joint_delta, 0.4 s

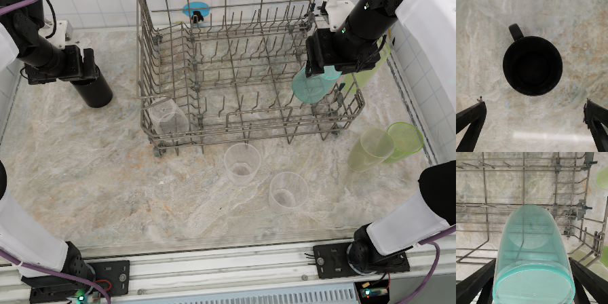R joints 13 96 107 -87 -2 10, 324 -222 249, 24 8 -97, 8 -99 -6, 63. L joints 1 106 92 -52 0 0, 443 319 146, 41 1 -91, 5 -100 1, 95. Camera -48 -4 686, 44 -4 -90, -8 -100 0

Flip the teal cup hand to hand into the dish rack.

R495499496486512502475 L500507501502494508501
